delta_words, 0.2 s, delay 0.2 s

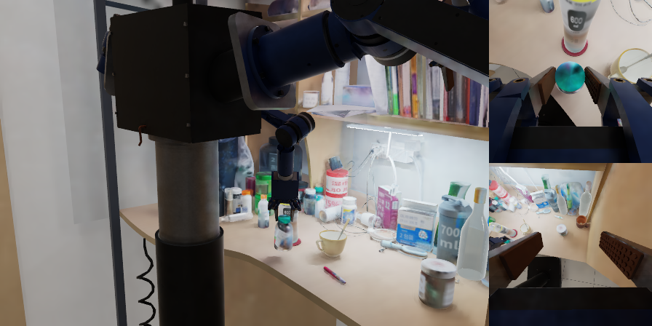R 432 43 815, 37 84 40, 66 6 -74, 75. L 129 471 1305, 5 88 47, 100 0 -9, 40. Base. Camera 616, 0 22 98, 100 0 0

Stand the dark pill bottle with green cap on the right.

R right 0 L right 26 down 24 near 23 ccw 2 close 13
